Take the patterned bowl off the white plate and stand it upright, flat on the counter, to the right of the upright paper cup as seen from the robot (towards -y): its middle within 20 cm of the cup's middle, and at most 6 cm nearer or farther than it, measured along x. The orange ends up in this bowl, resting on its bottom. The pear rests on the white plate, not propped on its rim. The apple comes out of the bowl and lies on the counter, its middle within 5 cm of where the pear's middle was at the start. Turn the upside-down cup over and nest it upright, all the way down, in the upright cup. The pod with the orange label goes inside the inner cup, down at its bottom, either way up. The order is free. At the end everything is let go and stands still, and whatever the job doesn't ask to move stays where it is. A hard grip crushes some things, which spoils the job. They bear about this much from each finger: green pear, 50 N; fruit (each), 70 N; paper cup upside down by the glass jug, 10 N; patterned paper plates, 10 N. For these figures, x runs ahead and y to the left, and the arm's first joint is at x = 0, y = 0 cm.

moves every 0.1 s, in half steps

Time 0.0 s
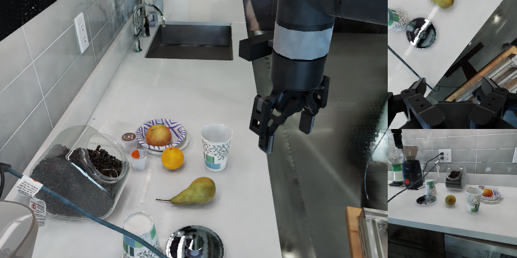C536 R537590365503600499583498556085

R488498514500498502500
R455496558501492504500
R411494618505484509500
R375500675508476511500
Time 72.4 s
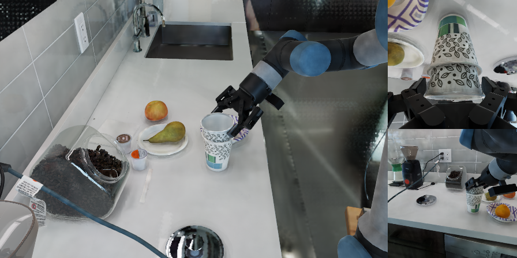C536 R516635438436568466547499412085

R507504505519500467500
R507502505517500470500
R505500505516500472500
R505498505516500474500
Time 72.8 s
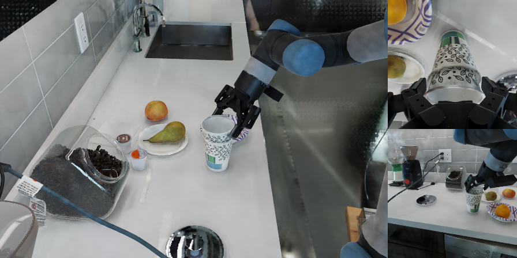C536 R517637439451583473547499412085

R505498507516500476500
R505496507514500476500
R505496507514500476500
R507496507514498476500
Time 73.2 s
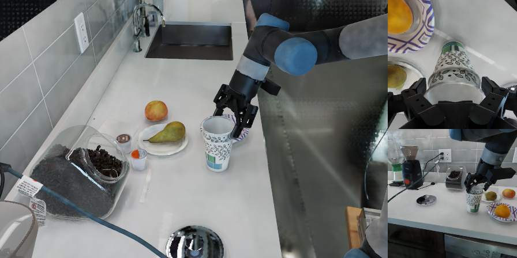C536 R519638440464591480547499412085

R507496507514498476500
R507496507514500476500
R507494507514500478500
R511494508514500478500
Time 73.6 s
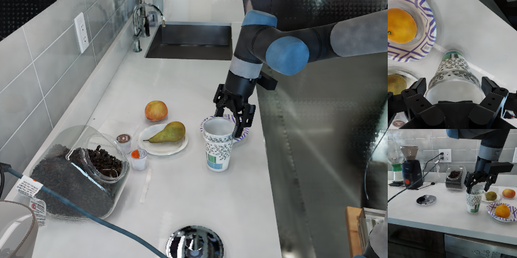C536 R521638441478597487547499412085

R511492510513500480500
R509494507513500480500
R509472509508500489500
R513452510503500494500
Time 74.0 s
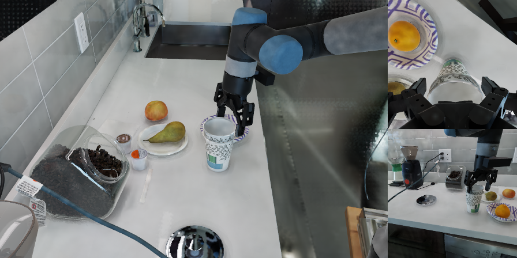C536 R523636442489599493547499412085

R498426510503498496500
R485414508507494491500
R457408501513490484500
R444410497513490480500
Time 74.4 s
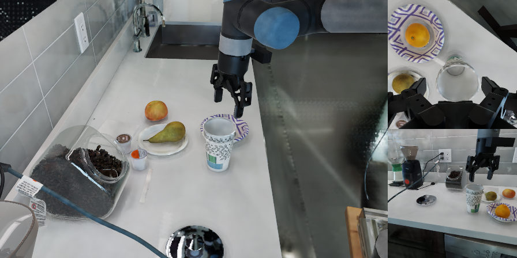C536 R519622443496600497550500414085

R456442495510494485478
R480474499505498495478
R500498500500500500479
R498496500500500500493
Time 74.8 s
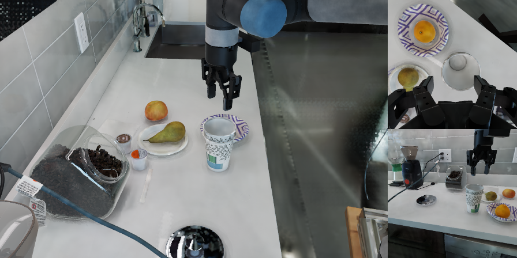C536 R515617442500600500552500414063

hold
hold
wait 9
R477508505500496500500
R415538511500486500500
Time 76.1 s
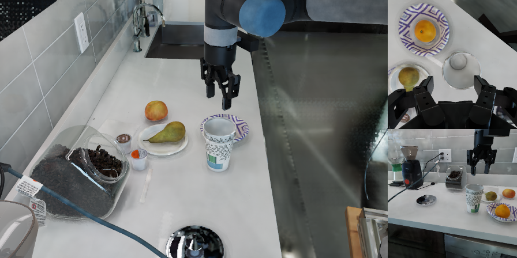C536 R515617442500600500552500415063

R334582512500474500500
R269628498500464500500
R251654473500462500500
R279654453500466500500
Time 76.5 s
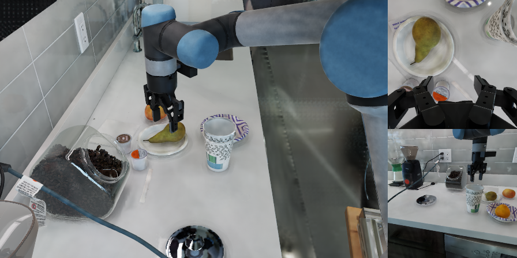C536 R474638441500600501569500428063

R347616456498478500500
R429560475498490500500
R481520493
R500508498
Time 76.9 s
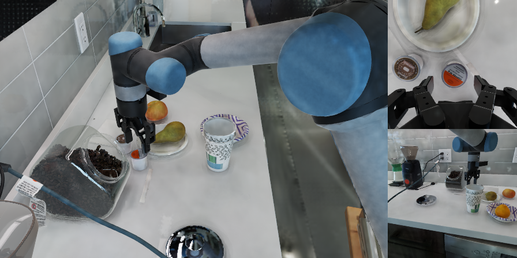C536 R460649437500600500574500433063

R500506500
R500506500
R500506500
R502506498
R502504500
R500504500
hold
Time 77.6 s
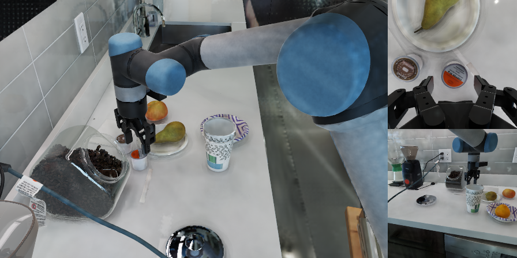C536 R460650437500600500574500433063

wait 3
R502512500
R502524500
R502524500
R502520500
R502518500
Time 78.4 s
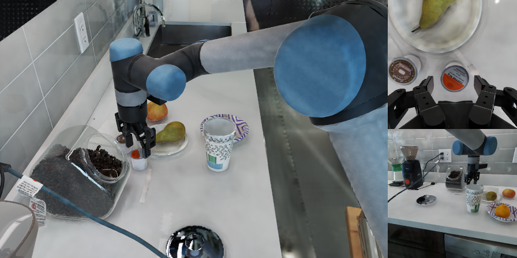C536 R460653437500600500574500433063

R502518500
R502512500
R502506500
R502506500
